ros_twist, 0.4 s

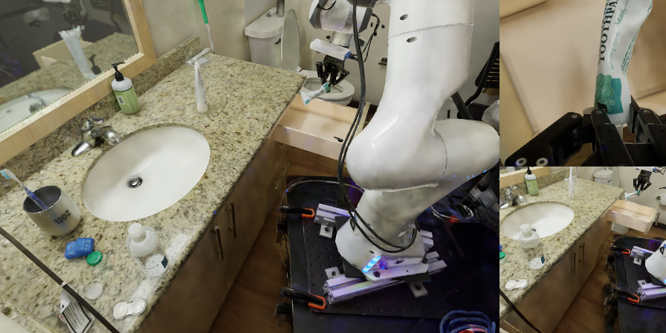R 625 29 32, -13 11 -99, 67 74 -1, 24. Camera -356 276 608, 68 4 -73, 6 -100 0

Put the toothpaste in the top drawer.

twist: {linear: {x: 0.001, y: 0.001, z: -0.129}, angular: {x: 0.00, y: 0.01, z: 0.23}}
gripper: {position: 0.000}
